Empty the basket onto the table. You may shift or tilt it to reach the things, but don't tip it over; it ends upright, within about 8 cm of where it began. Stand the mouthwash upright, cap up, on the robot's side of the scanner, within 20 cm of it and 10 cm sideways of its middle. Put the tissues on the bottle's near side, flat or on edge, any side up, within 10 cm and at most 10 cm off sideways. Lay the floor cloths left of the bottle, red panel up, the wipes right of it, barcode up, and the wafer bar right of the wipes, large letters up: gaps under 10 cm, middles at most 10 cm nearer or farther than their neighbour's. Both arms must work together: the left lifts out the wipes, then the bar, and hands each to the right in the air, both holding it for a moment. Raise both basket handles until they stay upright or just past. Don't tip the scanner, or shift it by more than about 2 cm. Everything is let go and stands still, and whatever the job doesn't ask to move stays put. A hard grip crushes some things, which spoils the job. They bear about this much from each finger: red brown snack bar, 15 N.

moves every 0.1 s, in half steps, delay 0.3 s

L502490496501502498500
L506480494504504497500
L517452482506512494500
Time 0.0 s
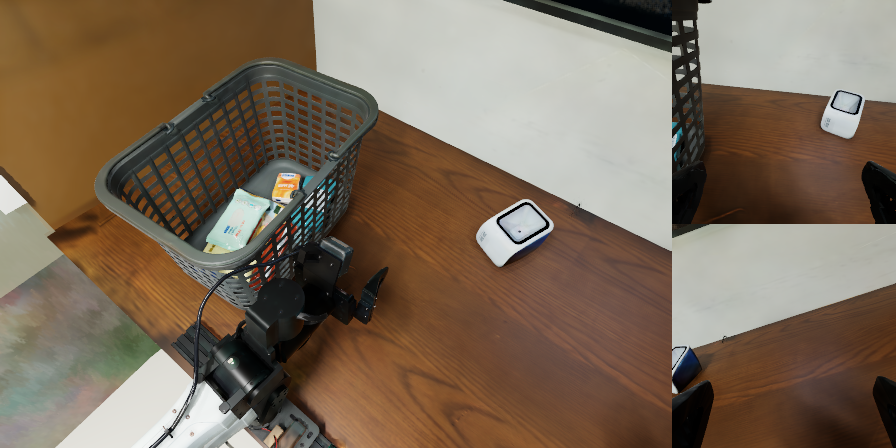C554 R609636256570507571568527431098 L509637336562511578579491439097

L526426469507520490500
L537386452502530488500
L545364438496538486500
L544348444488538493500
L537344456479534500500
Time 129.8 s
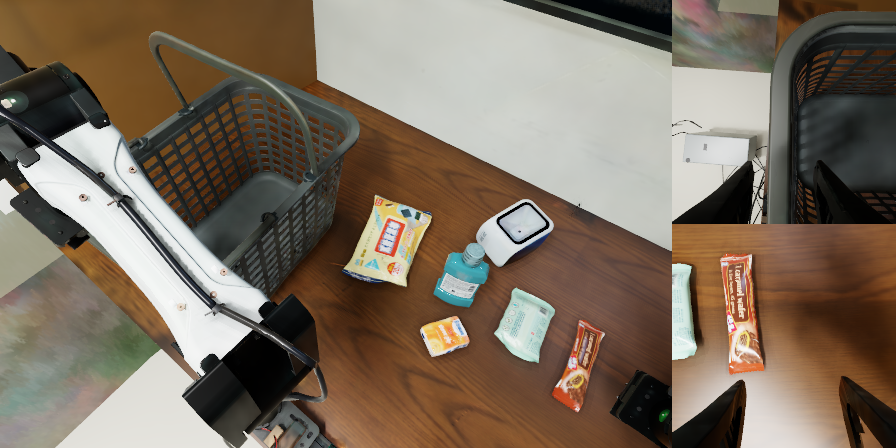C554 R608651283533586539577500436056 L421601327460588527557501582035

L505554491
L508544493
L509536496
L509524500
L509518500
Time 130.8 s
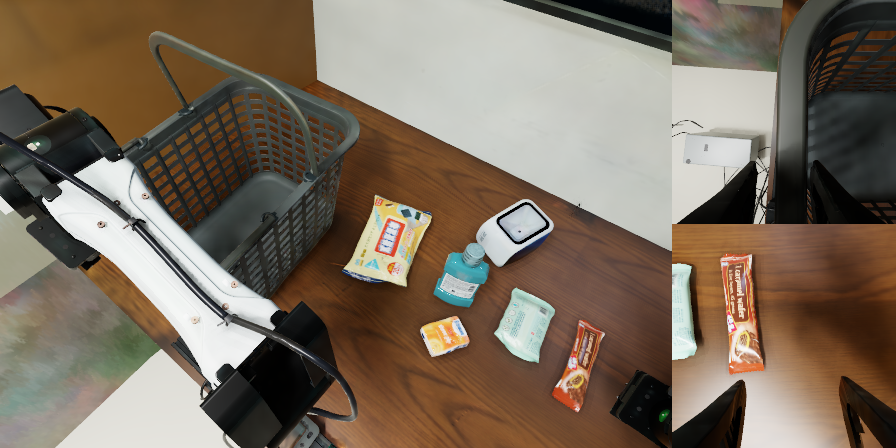C554 R608651283533586539577500436056 L420611325459588526556502583033

L504504502
hold
hold
L500502500500502500495
L500500500500502500495
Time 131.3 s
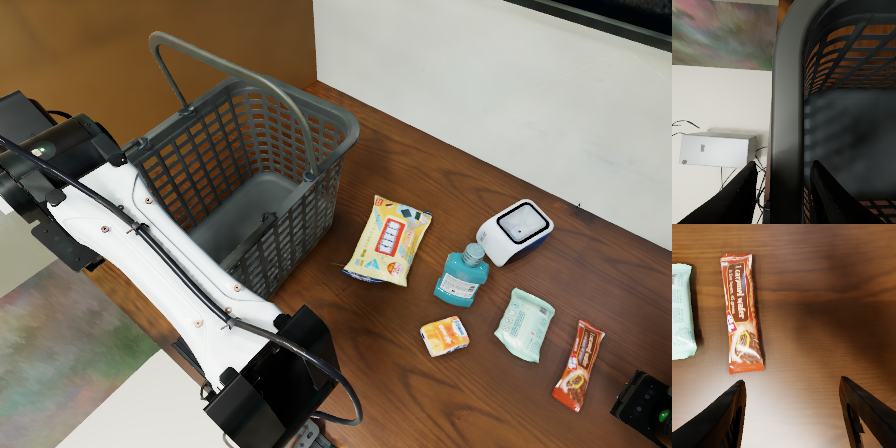C554 R608651283533586539577500436056 L421612325460588527557501582033

L500500500500502500495
L500500500500500500495
L500500500500500500495
L500500500500500500495
L500500500500500500495
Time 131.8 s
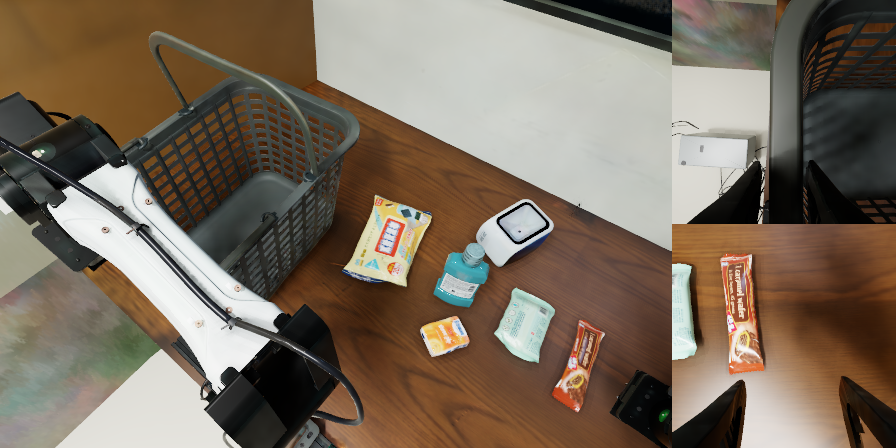C554 R608651283533586539577500436056 L421612325461588528558500582026

L498500499499500502495
L499500497499500502495
L499500497499500502495
L498500499499500502495
L498500499499500502508
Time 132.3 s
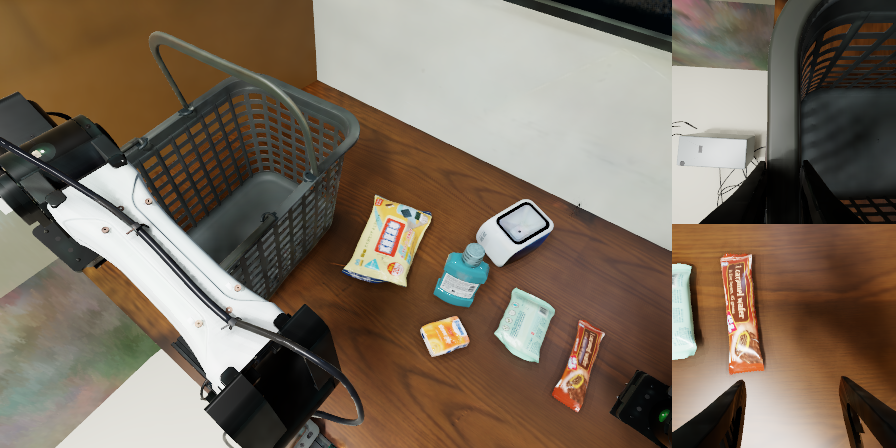C554 R608651283533586539577500436056 L421612325461588528558500581021

hold
hold
hold
L500494500
L500490500500500504500
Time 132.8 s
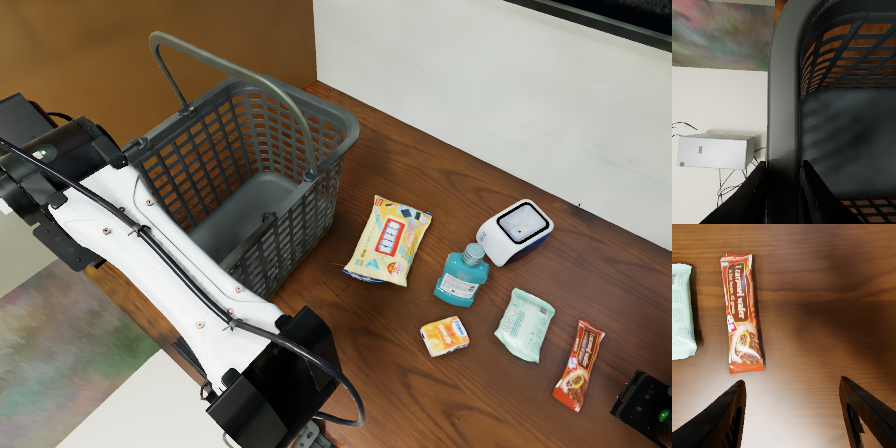C554 R608651283533586539577500436056 L421612325461587528558500581021

L500478500499500511500
L500466500499500518500
L499456502499498522500
L501448503503498524500
L500450504505498521500
L500454504507498517500
L500460504507498513500
L500466504507498508500
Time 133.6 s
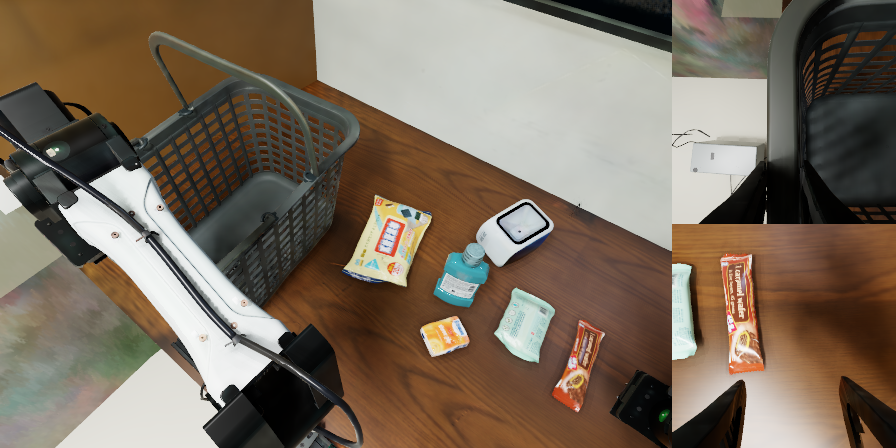C554 R608651283533586539577500436056 L421609325453584526559507581021

L500470504508498506500
L498470504508498506500
L498472504508498506500
L500472504508498506500
L501476503507498504500
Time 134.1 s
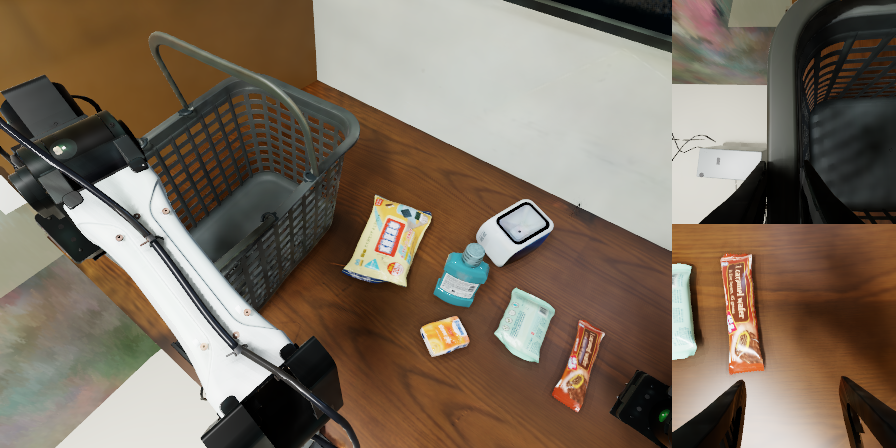C554 R608651283533586539577500436056 L421607326450583526559510580021

L499484502
L500494500
hold
hold
hold
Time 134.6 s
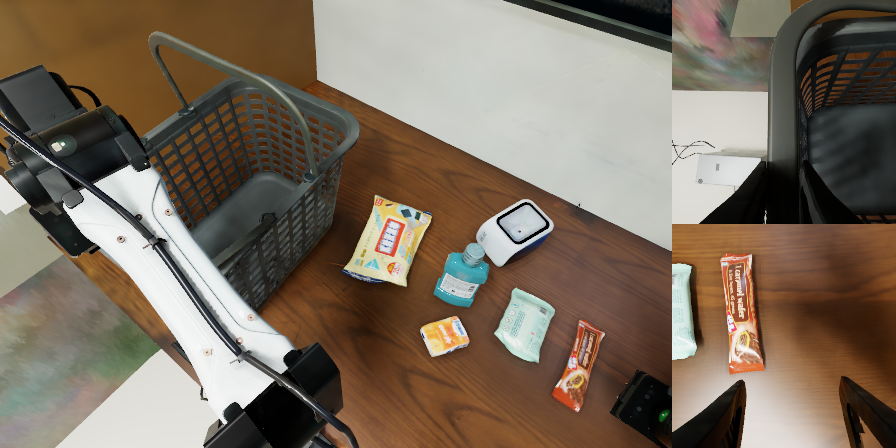C554 R608651283533586539577500436056 L421604326448580529558509581020

L499504502505498496516
L499508502509500491516
L497516505518502483509
L497526510525504475500
L501534514530508469500
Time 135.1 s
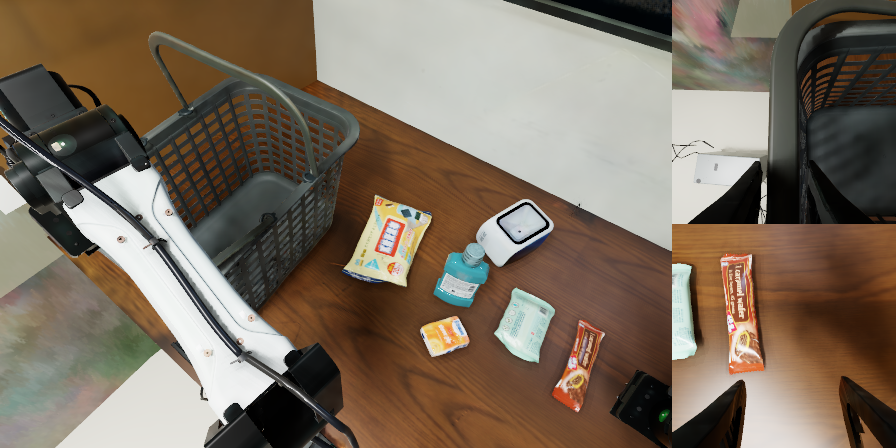C554 R608651283533586539577500436056 L421603326448580529557508582031

L507544520532514465500
L512542525535516464500
L516536529537518465500
L518530530538518468500
L517526532539516469500
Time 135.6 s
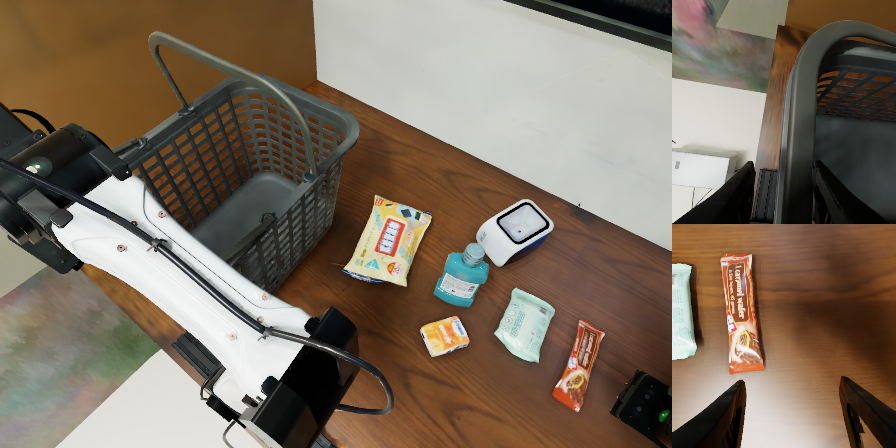C554 R608651283533586539577500436056 L418605325455580541551485585036

L516520529538516471500
L516514529540514472500
L514506528535514473500
L514500528531512476500
L515490526523510478500
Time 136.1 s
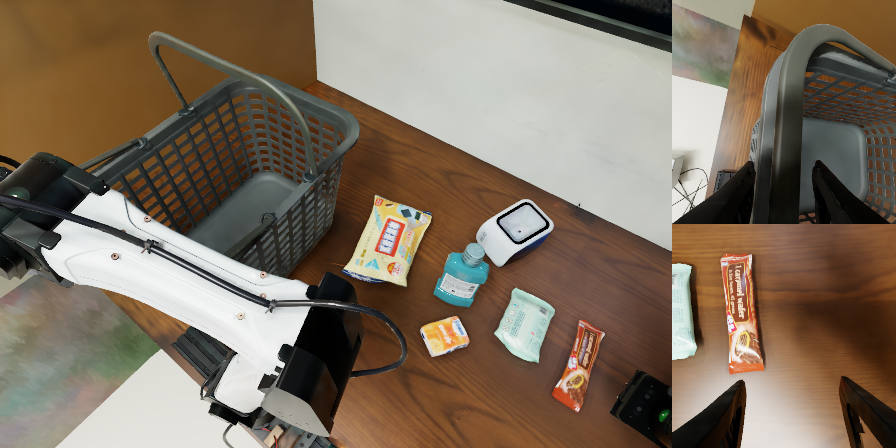C554 R608651283533586539577500436056 L419606327468573560548458577036

L516482525518510480500
L519466528517510482500
L520452534517510484500
L526442541518510487500
L532440547517512486500
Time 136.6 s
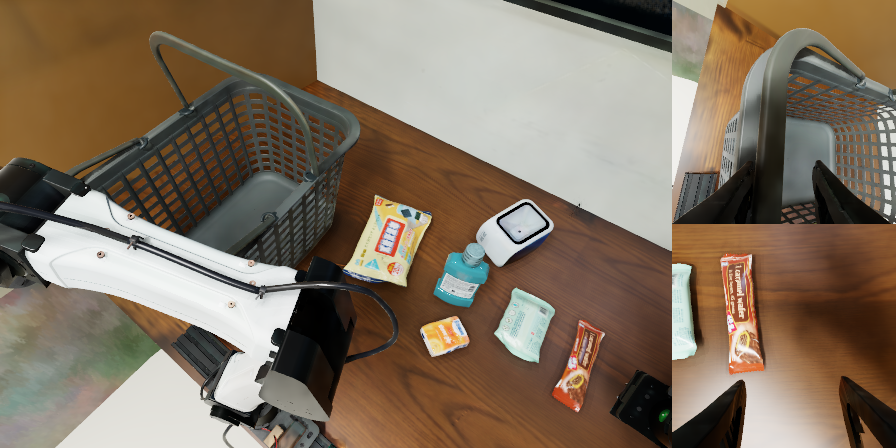C554 R608651283533586539577500436056 L420603330476568569544444570036

L539440555515510485500
L540440560513508484500
L543446564509504487500
L540454565507498488500
L538464568503494490500
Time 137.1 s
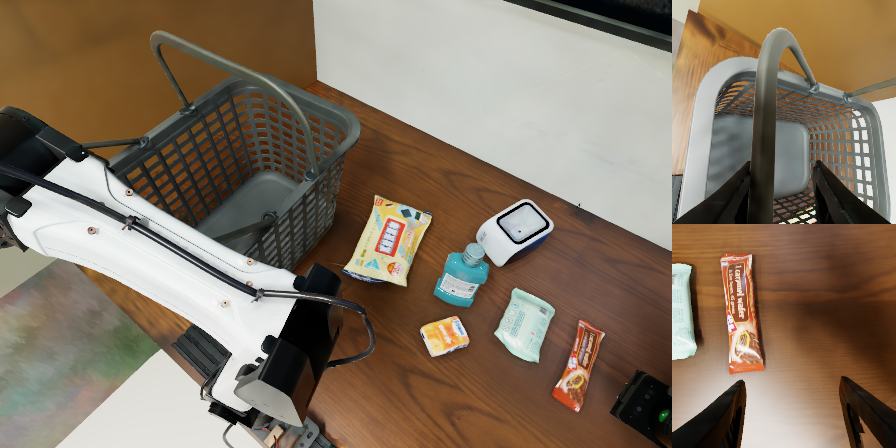C554 R608651283533586539577500436056 L424590336480563575545438564036

L535472571502490492500
L532482572499486493500
L529490572498484495500
L528498574496482498500
L529504577495480502500
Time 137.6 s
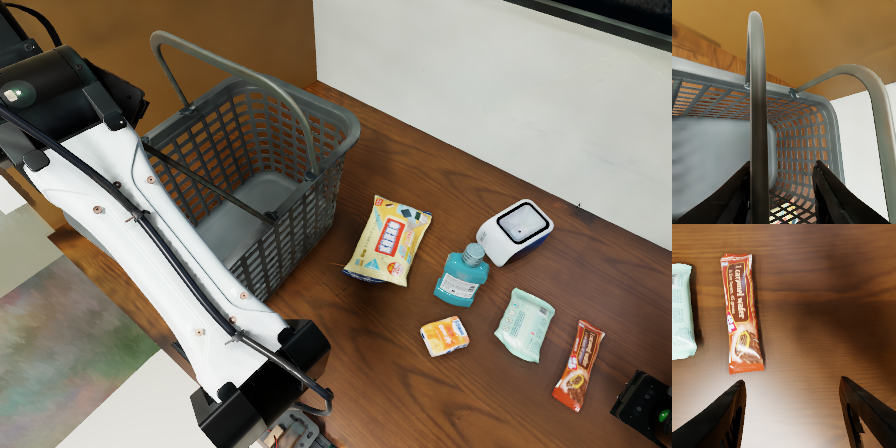C554 R608651283533586539577500436056 L435578351483558579548434558036

L526510575494480503500
L524512574494480506500
L513512559494482506500
L506508544497486505500
L502506530498492504500
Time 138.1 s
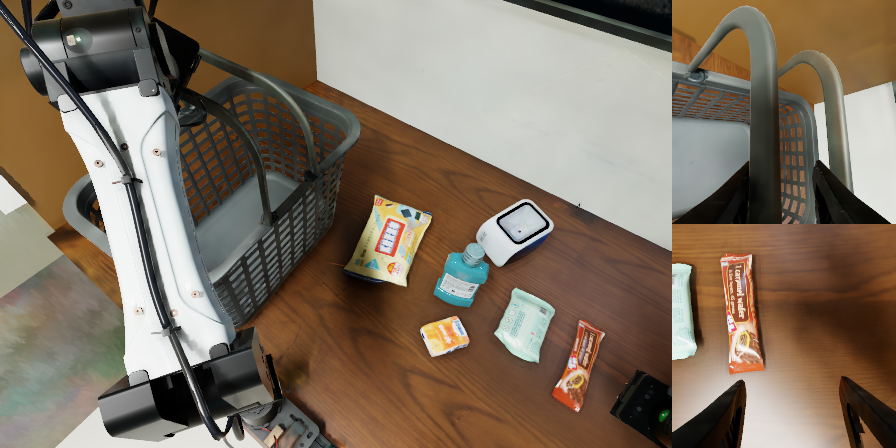C554 R608651283533586539577500436056 L447575366480558579546434560036

L501504519
L500504516
L501504514
L501504514
L501504514
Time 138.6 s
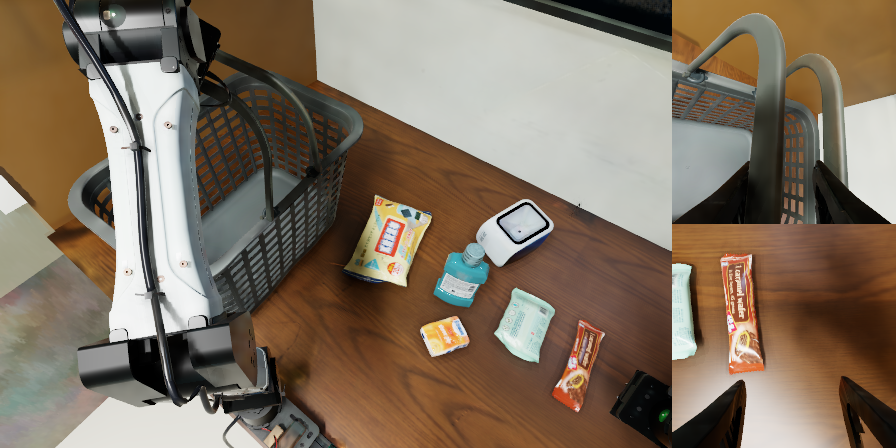C554 R608651283533586539577500436056 L448576372473559576543436564036

L502504513
L502504508
L502504505
L503504504
L503504504
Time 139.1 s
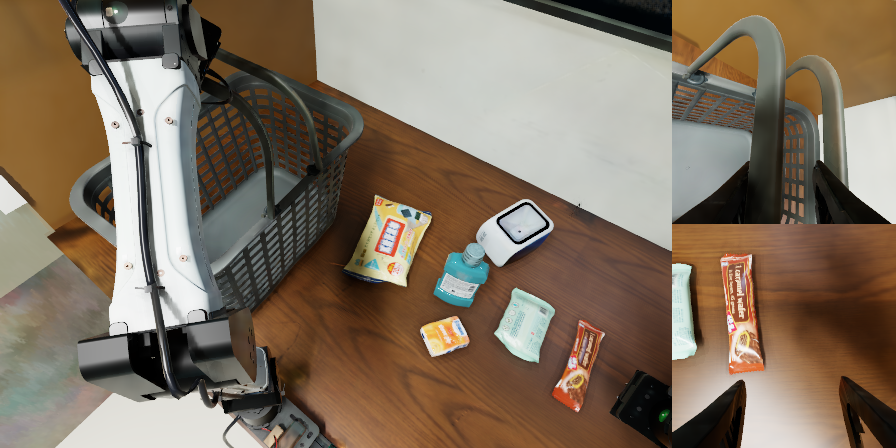C554 R608651283533586539577500436056 L448576373473559576543437564036

L502504501
L502504501
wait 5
L500502500500500500531
L500502500500500500531
L499506497497500501515
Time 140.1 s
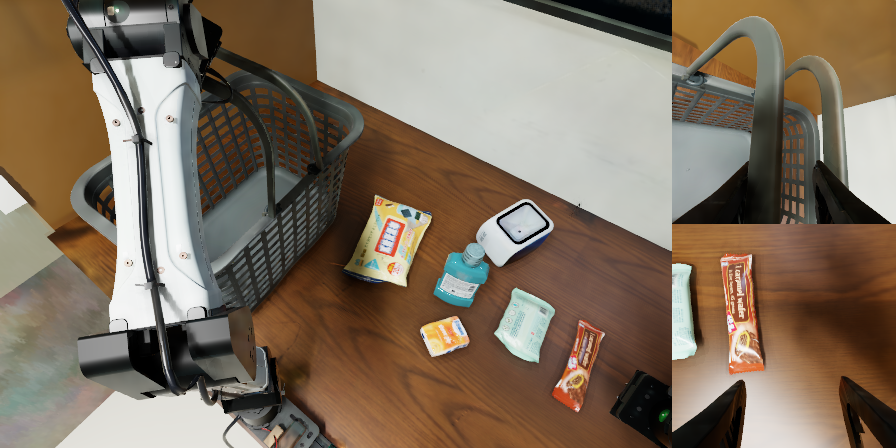C554 R608651283533586539577500436056 L448576373473559576543437564036

L497506496
L497506496
L499506497
L499506497
L499506497
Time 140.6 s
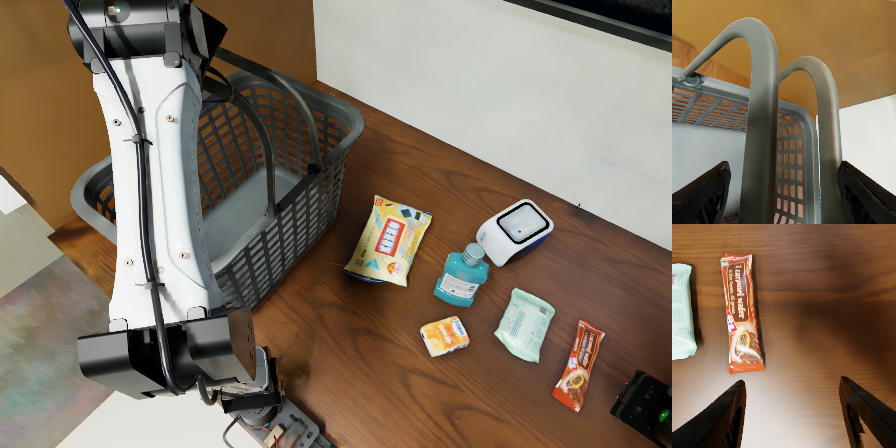C554 R608651283533586539577500436056 L448575374473558577544436563066

L501502494
L502498488
L507486479
L513472468
L509454450509500496500
L503440436515498492500
L497444412525500484500
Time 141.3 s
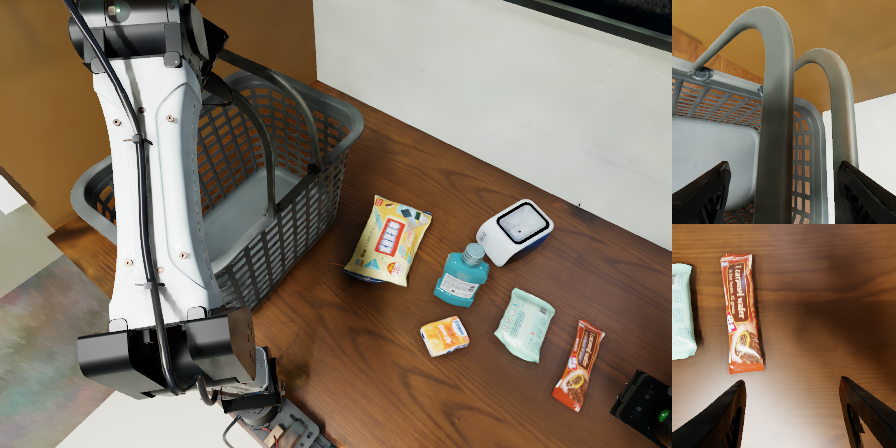C554 R608651283533586539577500436056 L449578372474562574544439566066

L490448397531502476500
L500464394533508472500
L519482406533516472500
L532494440527520478500
L539492466524522485500
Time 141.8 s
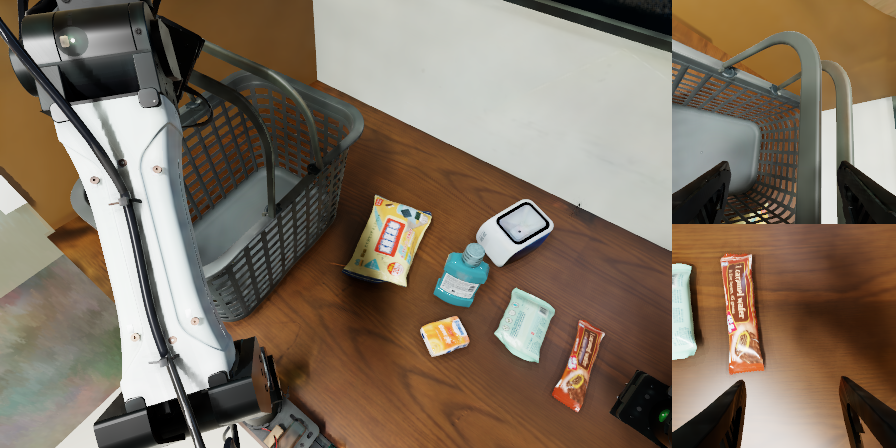C554 R608651283533586539577500436056 L446571356475557578536431562066

L533488488518520492500
L522488496511514497500
L514492503505510498500
L506494501504506500500
L504494500
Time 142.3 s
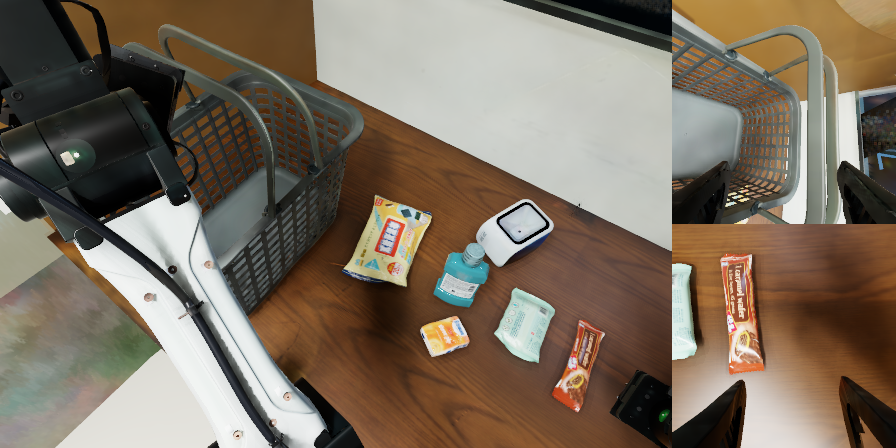C554 R608651283533586539577500436056 L449570344485547587531419549066

L503496499
L501496498
hold
L501496498
hold
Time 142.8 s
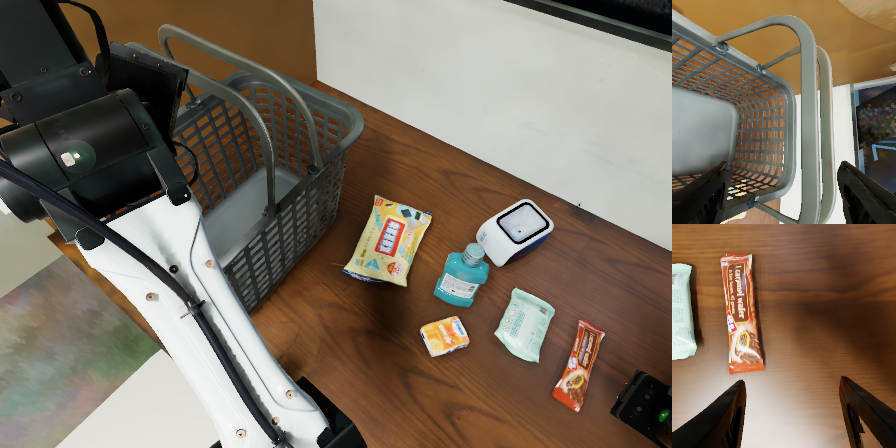C554 R608651283533586539577500436056 L450569344488546588532418547066

hold
hold
hold
hold
hold
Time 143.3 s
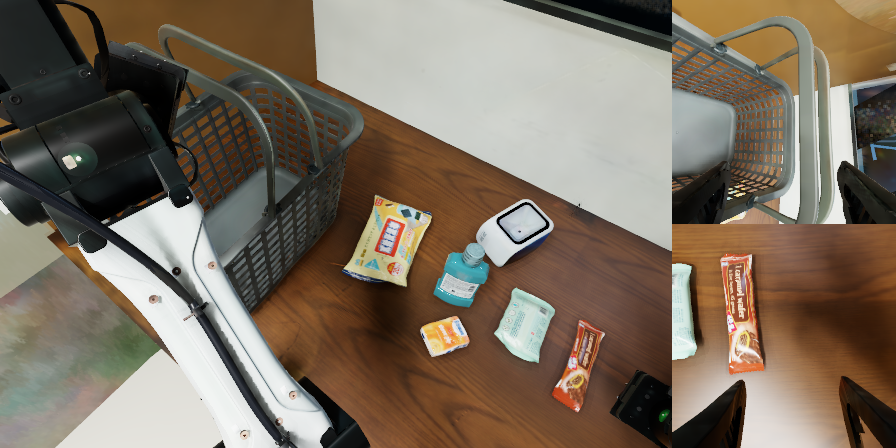C554 R608651283533586539577500436056 L450569344488545589532417546066

hold
hold
hold
hold
hold
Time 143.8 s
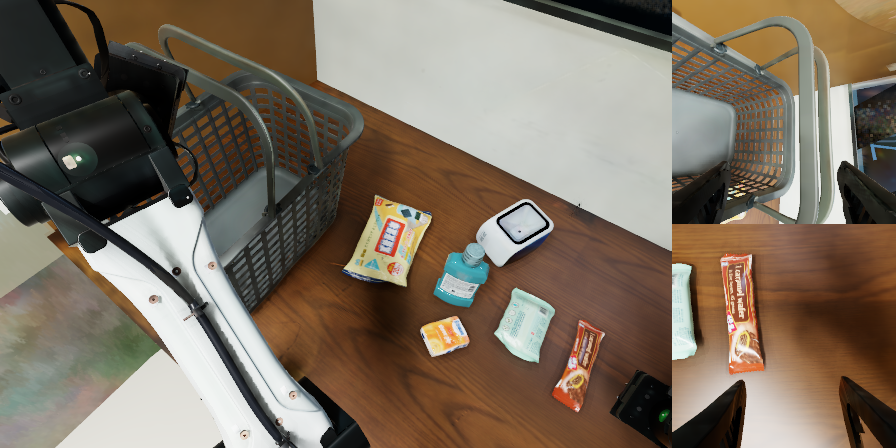C554 R608651283533586539577500436056 L450569344488545589532417546066

hold
hold
hold
hold
hold
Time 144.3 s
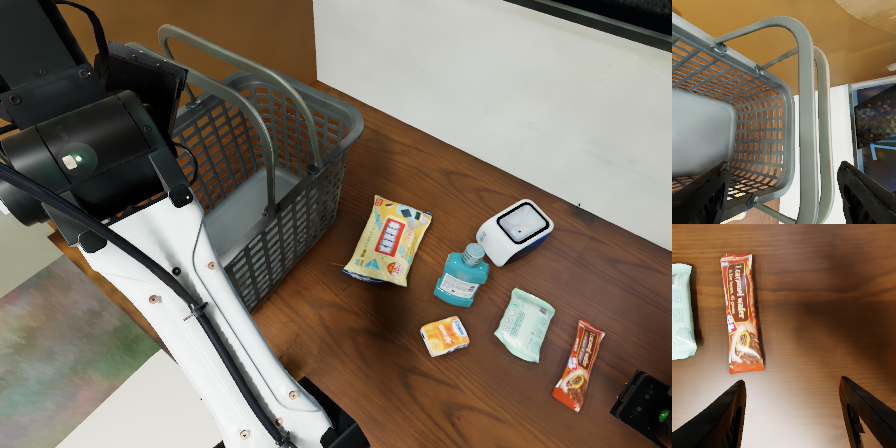C554 R608651283533586539577500436056 L450569344488545589532417546066

done
